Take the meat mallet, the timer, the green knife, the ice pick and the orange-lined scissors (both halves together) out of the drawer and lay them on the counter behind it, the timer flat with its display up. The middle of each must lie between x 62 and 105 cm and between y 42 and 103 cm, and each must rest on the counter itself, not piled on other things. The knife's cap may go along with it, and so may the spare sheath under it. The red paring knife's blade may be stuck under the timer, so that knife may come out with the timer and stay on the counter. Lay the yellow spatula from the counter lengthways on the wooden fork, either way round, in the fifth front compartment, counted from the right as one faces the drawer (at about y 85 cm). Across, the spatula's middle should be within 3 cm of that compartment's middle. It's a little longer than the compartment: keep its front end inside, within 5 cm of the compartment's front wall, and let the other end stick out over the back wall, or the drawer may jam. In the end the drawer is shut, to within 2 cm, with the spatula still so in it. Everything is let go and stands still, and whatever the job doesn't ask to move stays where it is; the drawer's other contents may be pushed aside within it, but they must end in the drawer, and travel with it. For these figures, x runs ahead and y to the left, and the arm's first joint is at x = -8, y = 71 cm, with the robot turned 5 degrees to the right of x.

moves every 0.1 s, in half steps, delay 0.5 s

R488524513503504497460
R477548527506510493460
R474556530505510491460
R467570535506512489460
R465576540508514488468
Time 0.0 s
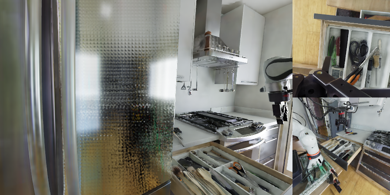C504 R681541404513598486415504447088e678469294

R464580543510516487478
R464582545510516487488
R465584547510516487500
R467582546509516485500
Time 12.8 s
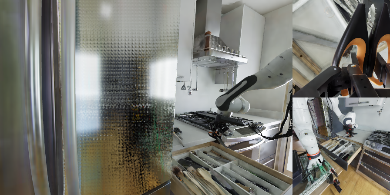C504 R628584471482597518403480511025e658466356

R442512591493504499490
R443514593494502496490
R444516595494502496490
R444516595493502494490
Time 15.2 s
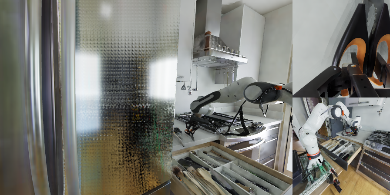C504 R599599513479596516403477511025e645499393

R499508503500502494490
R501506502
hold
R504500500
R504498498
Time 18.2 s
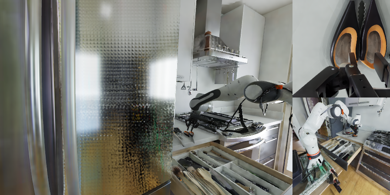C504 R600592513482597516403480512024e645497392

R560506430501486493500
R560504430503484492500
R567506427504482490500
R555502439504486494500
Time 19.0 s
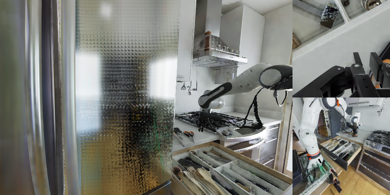C504 R619588493492599510400492502018e651481379

R554500441506484493500
R557500438506484493500
R563502433505482491500
R551500446506486493500
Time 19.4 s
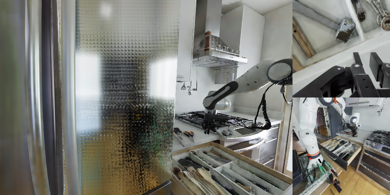C504 R628589484496600508400496497018e653476373

R553498444506484493500
R556498442506484493500
R564500435505482491500
R552498448507484495500
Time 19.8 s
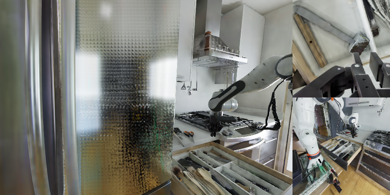C504 R636591475500600506400501492018e656471367

R551500446507484495500
R554502443506482493500
R561504438505480491500
R549502452506484493500
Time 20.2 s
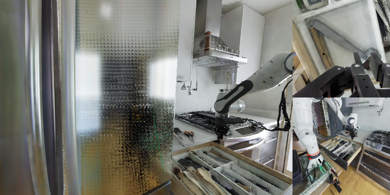C504 R643591467505600505401505487018e658468361

R549504450507484495500
R551506446506482493500
R558510441505480491500
R546506453507482495500
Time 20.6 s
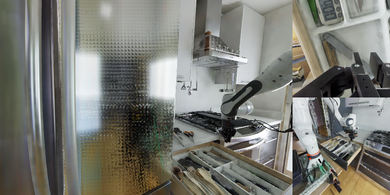C504 R651593458509600504402510482018e660466355

R546510453509484496500
R549514450509486496500
R556518442510486494500
R544512456509490496500
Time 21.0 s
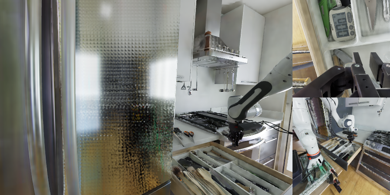C504 R660595449514599503404514476018e662464350

R542516455512492497500
R540520455512492497500
R546528449511492495500
R537522459512494497500
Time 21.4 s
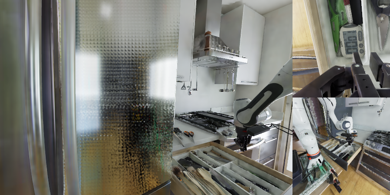C504 R669600440519598504407519470018e665462345

R536524457512494497500
R536528457512494497500
R541534453512492497500
R530526464511494500500
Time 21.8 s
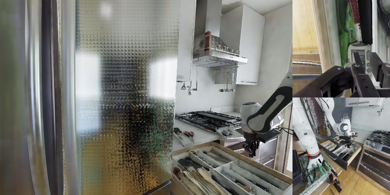C504 R675603432522597505408523467018e666462342

R532532463511494500500
R533538465510494498500
R539550458510494498500
R528544467507496501500
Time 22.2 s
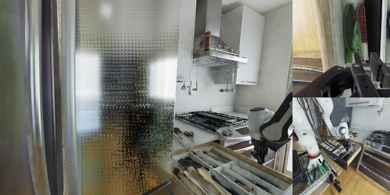C504 R683610423527596508411528464018e668462341

R525554477504496505500
R519556488502496506500
R520558496504496505500
R516554502502498506500
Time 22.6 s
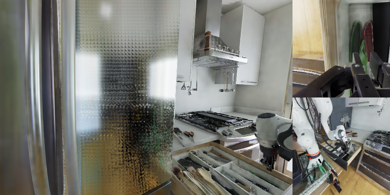C504 R689614416531594512413533463018e669462342

R511552511501500508500
R506546515499500509500
R502540516499498509500
R501536517499498509500
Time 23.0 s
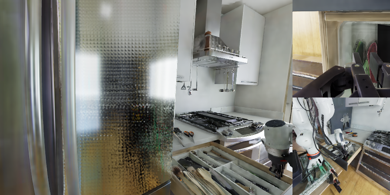C504 R694621410533593514415536462018e672463348

R497532514500498511500
R497530514500498511500
R496528512500498511500
R494528511500500511500
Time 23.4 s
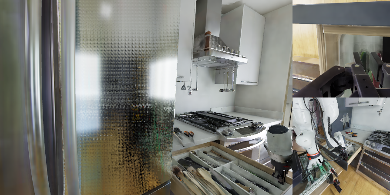C504 R697627409535593515415538462018e674466356

R489522511500500511500
R485516511499498509500
R483512511499498509500
R483508511499498509500
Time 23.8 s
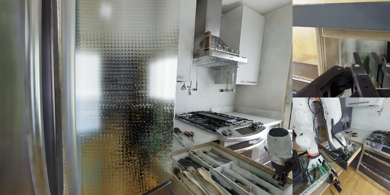C504 R699630410535593515416538462018e674469362

R484508509499498509500
R484506509499498509500
R486506508499498509500
R492506506500498506500
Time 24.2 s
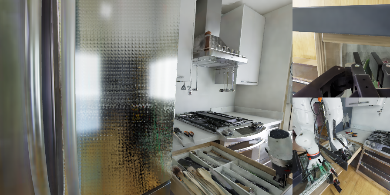C504 R700632410535593515415538462018e675470364

R496504502
hold
hold
hold
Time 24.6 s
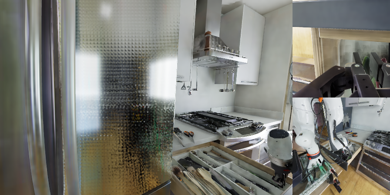C504 R699633411532594515414535462018e676471365

hold
hold
R504510500
R511524500
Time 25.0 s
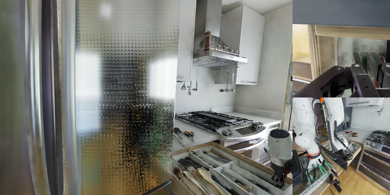C504 R698633411530594515414534461018e676471366

R513534505
R515542509
R511536511
R504526516
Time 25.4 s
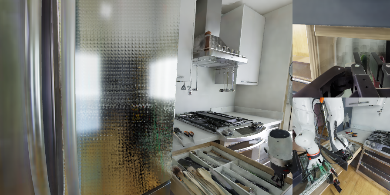C504 R698634411530594515414534461018e676471367

R499516518
R496508521
R494502522
R494502522
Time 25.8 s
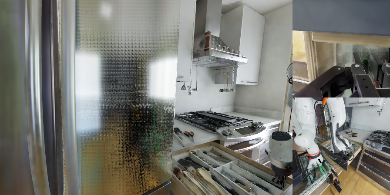C504 R699637411530594516414534461018e678473370

R494502522
R495502519
R497502514
R499502509
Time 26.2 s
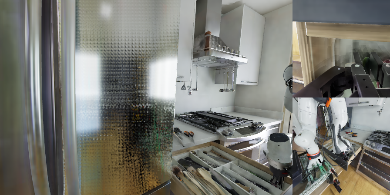C504 R699639414529594516414533461018e678476373

R500502506
R502502504
R502502504
hold
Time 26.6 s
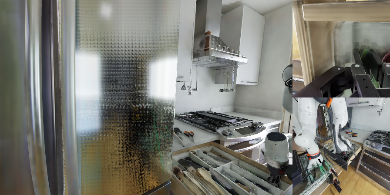C504 R698639416529594516414533462018e678476374

R504502498
R505502496
R505502496
R505502496
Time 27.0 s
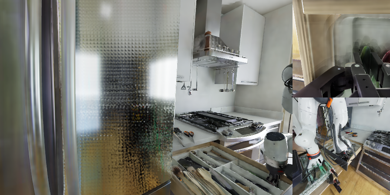C504 R697639417529594516414533462018e677476374

R505502496
R505502496
R505502496
R505502496499502498482
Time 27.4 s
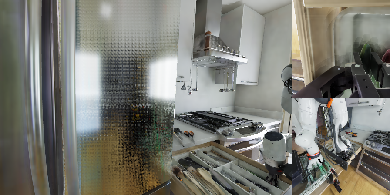C504 R697639418530594516414533461018e677476374

R505502496499502498482
R503500497500502500484
R501500497500500500484
R501500497500500500484
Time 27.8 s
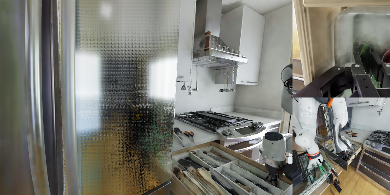C504 R697639418530594516414534461018e677476374

hold
hold
hold
hold
